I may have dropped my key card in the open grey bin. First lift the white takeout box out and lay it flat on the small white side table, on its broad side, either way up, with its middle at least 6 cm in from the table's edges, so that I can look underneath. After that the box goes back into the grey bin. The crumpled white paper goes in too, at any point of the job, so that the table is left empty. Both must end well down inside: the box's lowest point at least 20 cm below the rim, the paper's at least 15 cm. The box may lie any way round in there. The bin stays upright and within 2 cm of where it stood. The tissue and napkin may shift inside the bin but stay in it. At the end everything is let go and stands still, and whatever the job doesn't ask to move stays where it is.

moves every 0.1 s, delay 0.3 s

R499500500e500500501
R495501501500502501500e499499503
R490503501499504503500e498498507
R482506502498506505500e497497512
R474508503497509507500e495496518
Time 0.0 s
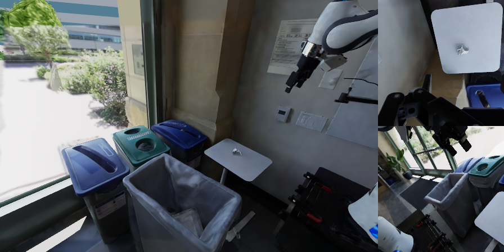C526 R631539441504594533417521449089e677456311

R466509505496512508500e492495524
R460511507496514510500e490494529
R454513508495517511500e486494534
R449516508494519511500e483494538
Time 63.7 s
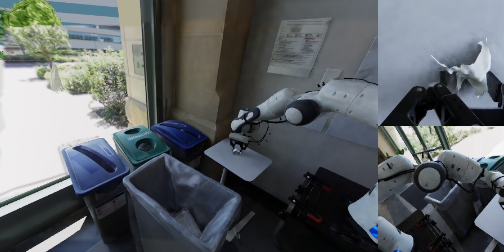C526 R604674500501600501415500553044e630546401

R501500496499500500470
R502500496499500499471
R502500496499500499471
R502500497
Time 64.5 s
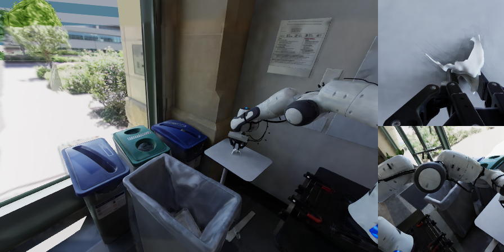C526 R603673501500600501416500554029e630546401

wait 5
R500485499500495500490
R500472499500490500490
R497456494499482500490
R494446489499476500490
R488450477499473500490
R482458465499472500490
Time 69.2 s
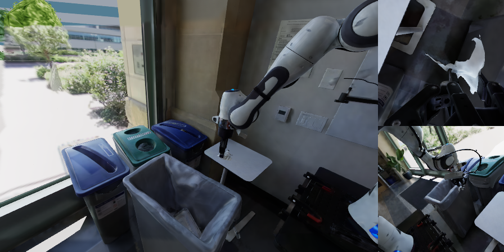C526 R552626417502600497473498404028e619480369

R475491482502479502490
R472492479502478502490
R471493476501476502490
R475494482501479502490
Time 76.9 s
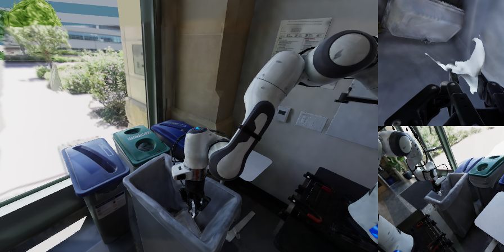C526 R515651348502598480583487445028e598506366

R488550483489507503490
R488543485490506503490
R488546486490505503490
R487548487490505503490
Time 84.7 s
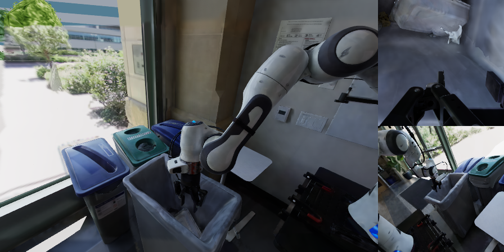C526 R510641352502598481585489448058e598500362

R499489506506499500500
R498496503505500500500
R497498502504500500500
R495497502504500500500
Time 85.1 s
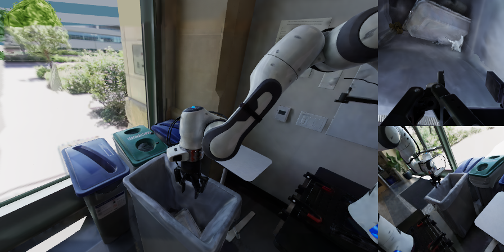C526 R511630357503599488587492451058e601492359

R494496502504500501500
R494496502504501501500
R494496501
R495498501
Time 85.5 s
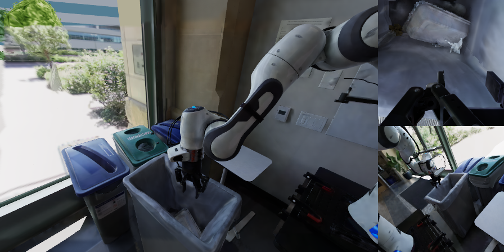C526 R511631357504599489587492451058e601492358

R496499501
R498501502
R498502502
R498502501
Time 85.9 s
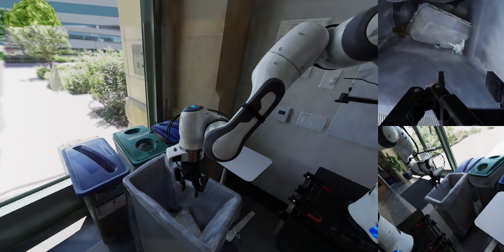C526 R511629357503600493586493450058e601491357

R498502500
R498502499
R498502499
R499502499
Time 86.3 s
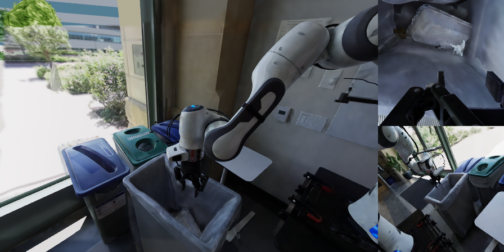C526 R510629357503600493586494450058e601491356

R499502499
R499502499
R499502499
R500502499
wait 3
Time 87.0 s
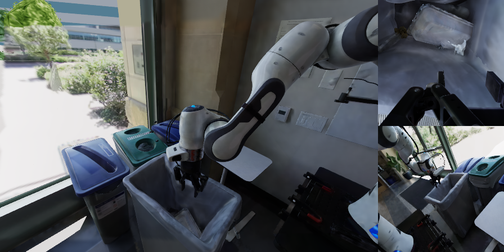C526 R510630357503600493586494450058e601491356

hold
hold
hold
hold
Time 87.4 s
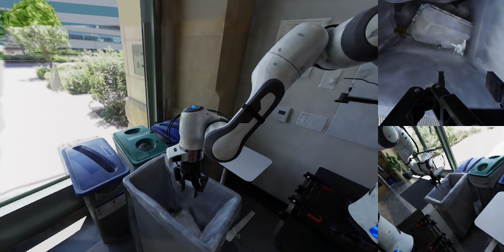C526 R510630357503600493586494450058e601491357

hold
hold
hold
hold
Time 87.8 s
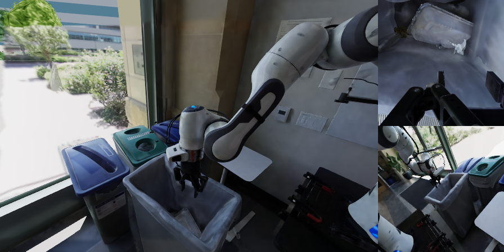C526 R510630357502600493586494450058e601491357

hold
hold
hold
hold
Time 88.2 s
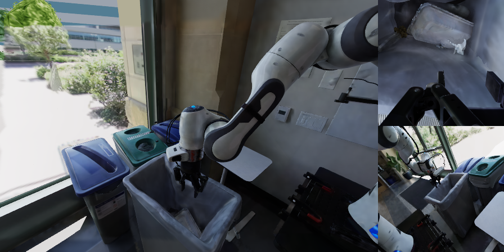C526 R510630357502600492586494450058e601491357

done
